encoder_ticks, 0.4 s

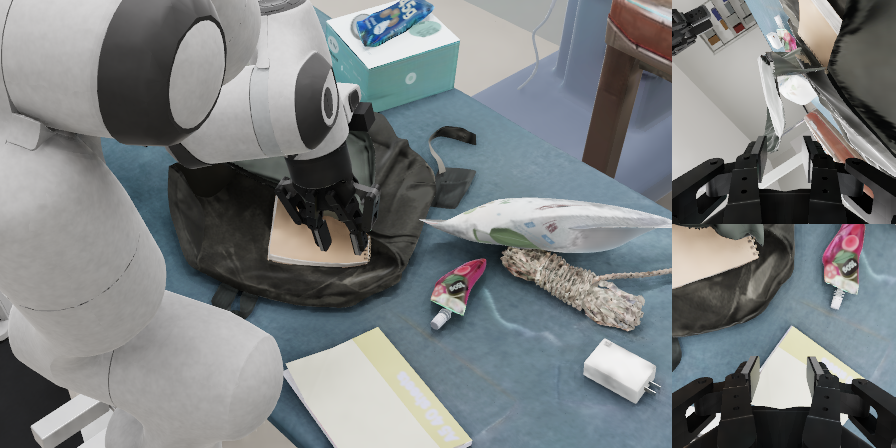R joints 24 -18 0 -160 -21 142 -29, 352 -128 168, 11 -19 -97, 40 -89 22, 40. L joints 6 19 18 -150 -93 92 -115, 433 184 148, 45 -89 -12, 43 33 -84, 30. Camera -249 -767 999, 50 54 -68, 73 -68 0
2321,1845,2048,225,1807,3660,1721,40,2114,2260,2256,342,988,3093,739,30

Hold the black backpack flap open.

2327,1879,2052,221,1763,3703,1669,40,2103,2277,2247,366,983,3117,620,30
